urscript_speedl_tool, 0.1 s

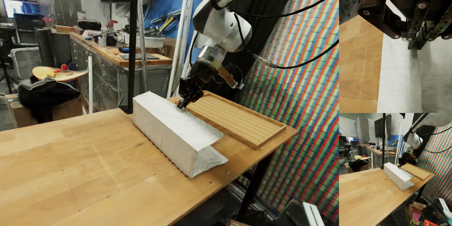R 75 277 634, -41 85 -32, 66 53 54, 9. Camera 419, 5 44 90, 99 -11 0

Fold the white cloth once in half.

speedl(in_tool([-0.003, 0.131, 0.037, -0.51, -0.02, 0.00]), a=5)
rq_move(255)
